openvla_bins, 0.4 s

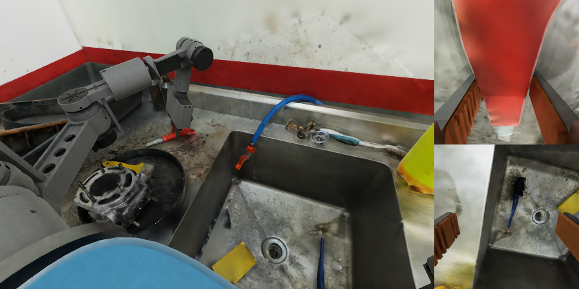R 320 206 272, 6 71 70, -98 -8 17, 68. L -150 -39 744, -22 79 58, 44 61 -66, 31. Base. Head 36 46. Camera 788, -6 -71 -70

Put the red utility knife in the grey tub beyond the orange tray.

128 128 128 128 128 128 255 127 127 127 128 128 128 0 128 128 128 128 128
